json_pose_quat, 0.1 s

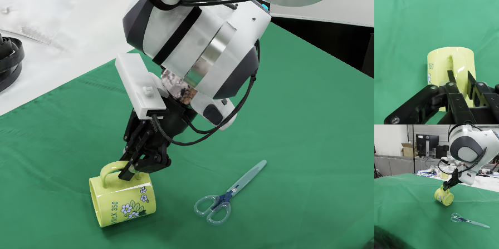R 540 -46 105, 24 56 -79, 92 -40 -1, 18. Camera 1 319 813, 53 -50 -69, -68 -73 0
{"arm": {"position": [0.540, -0.046, 0.105], "rotation": [0.179, -0.792, -0.520, -0.267], "gripper": 0.018}}

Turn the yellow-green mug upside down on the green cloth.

{"arm": {"position": [0.539, -0.047, 0.107], "rotation": [0.176, -0.793, -0.519, -0.267], "gripper": 0.000}}
